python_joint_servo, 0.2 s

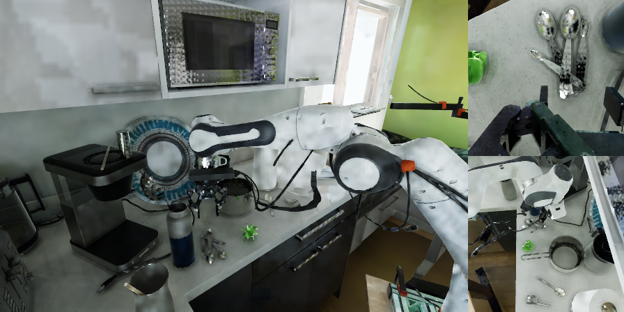R joints -7 42 -1 -62 12 95 42, 708 -44 100, -14 22 -97, 80 60 2, 61. Camera 331 525 586, 41 -84 -36, -90 -43 -1
arm.servo_j([-0.129, 0.734, -0.012, -1.089, 0.212, 1.652, 0.741])
arm.gripper.move(0.061)

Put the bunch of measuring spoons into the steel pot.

arm.servo_j([-0.121, 0.817, -0.010, -0.990, 0.213, 1.626, 0.776])
arm.gripper.move(0.062)
